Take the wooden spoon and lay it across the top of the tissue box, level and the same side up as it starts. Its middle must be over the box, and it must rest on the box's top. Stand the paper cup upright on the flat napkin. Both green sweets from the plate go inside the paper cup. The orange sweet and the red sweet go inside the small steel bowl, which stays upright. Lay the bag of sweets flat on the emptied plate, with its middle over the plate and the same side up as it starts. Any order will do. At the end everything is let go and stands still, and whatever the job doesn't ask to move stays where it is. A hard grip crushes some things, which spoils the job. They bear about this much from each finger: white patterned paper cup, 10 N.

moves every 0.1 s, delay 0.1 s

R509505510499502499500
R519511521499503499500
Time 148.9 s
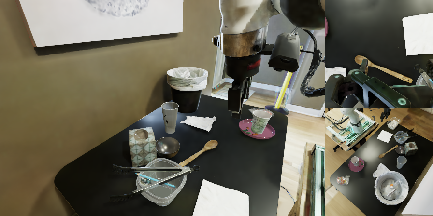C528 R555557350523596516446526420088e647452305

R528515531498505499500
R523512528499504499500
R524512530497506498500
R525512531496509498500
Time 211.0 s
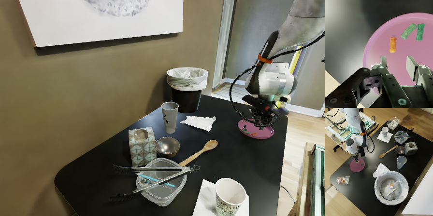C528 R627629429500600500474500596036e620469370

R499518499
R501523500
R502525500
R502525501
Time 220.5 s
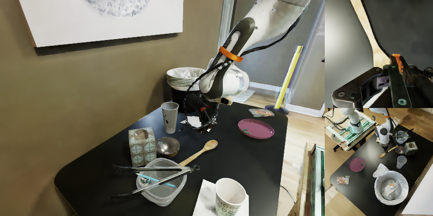C528 R543618406489599498474499597008e597466348

R459497489
R459497488497500501500
R459497488
R459496489
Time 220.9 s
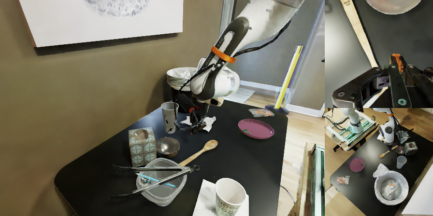C528 R530617402487599497474499597008e593468347

R461497490498501500500
R463497491
R467498492498500500500
R470498493
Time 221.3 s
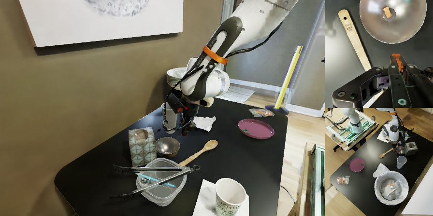C528 R518616399486599497474499597008e589470346

R473498494
R476497495
R484498496
R486498497
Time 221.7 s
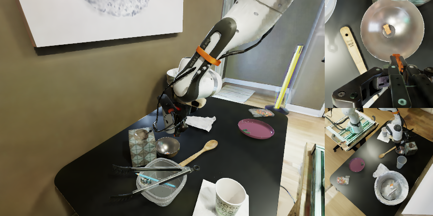C528 R510615397485599496474500597008e587472345

R488498497
R491498498
R491498498
R492498498
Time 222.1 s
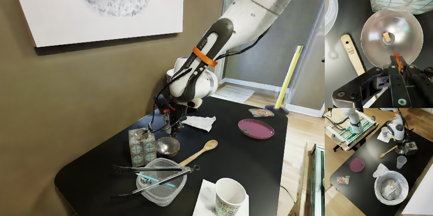C528 R507615396485599496474500597008e585473344

R492498498
R492498497
R492498497
R493498498
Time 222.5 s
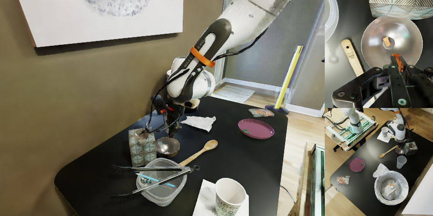C528 R504615395485599496474500597008e584474344

R496498499
R499498500
R501498501
R502498501
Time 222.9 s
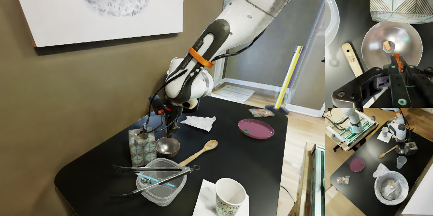C528 R503615394485599496474500597008e584474344

R502498501
R501498502
hold
hold
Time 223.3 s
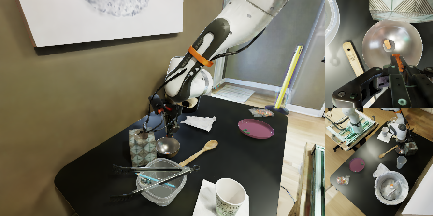C528 R503614395486599495474501597008e584475344

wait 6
R499510500
R498519500
R496527499
R493532500
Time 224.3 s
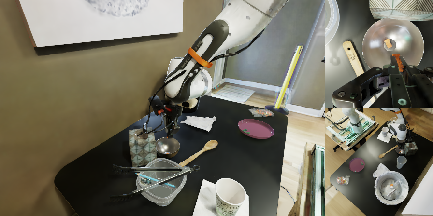C528 R504617394488599495474502597008e582476344

R490532500
R488530500500501504500
R488527501500501504500
R488524502500501504500
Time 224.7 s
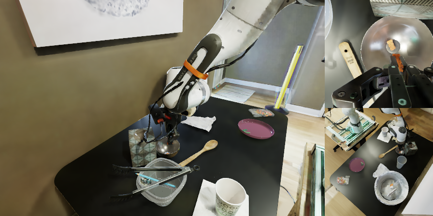C528 R503626394489599495474502597008e578481346

R489521503499500504500
R490518503499500504500
R491513503499500504500
R491510503500500504500
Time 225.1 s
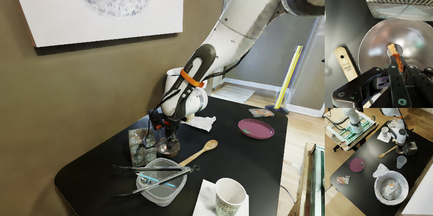C528 R503632394489599495475502597008e575485347

R491509502500500505500
R492508501500500505500
R492510500499499504500
R493510501499499504500
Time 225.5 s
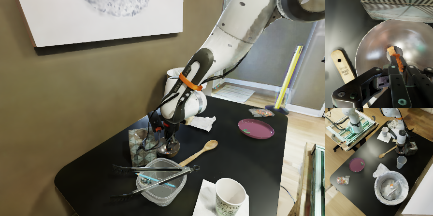C528 R502634393489599495475502597008e574487347

R493508502499499504500
R493506502500499504500
R494503502500499504500
R494502502500499504500
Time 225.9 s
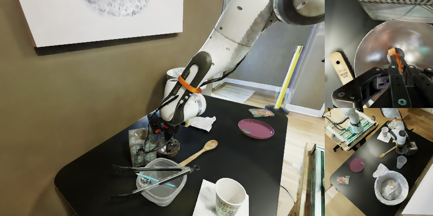C528 R502636394489599495475502597008e574488348

R494501502500499504500
R494501502500499504508
R496501501499499504509
R498501501499499502506
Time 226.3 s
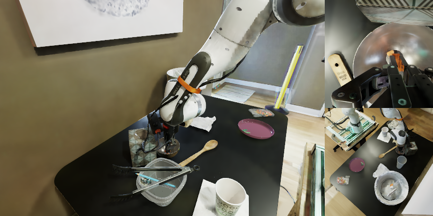C528 R500636394487599495475501597017e574488349

hold
hold
hold
R499500498
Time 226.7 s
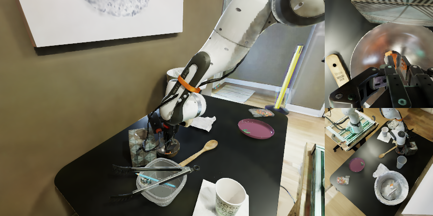C528 R500636394486599495474501597017e574489350

hold
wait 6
R502488501
R504476501
R509456502500500500525
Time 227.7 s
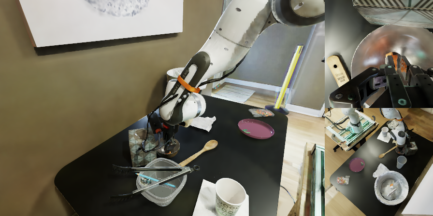C528 R500636394485599495474501597017e575487349

R514438501500500499525
R526436497500496497521
R537441493501491495512
R549457490501488494500
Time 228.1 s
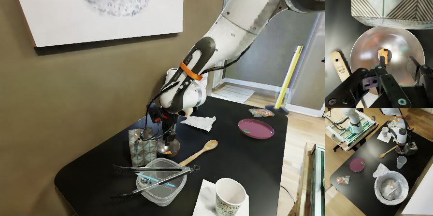C528 R500621397485599495472500596042e579480347

R556472488502486493500
R560484488502485493500
R560490488503485492500
R556494488503485493500
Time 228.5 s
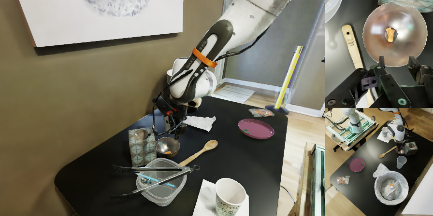C528 R513616396491599496460500592042e586473345

R552496489503486494500
R546498489503487495500
R542499491503488496500
R537500492504489497500
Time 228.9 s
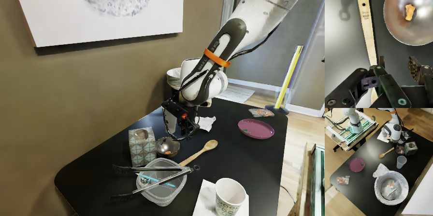C528 R525618394497600496449502586042e589469344

R533500493504490498500
R525498494503492499500
R523497495503493499500
R521496496503494499500
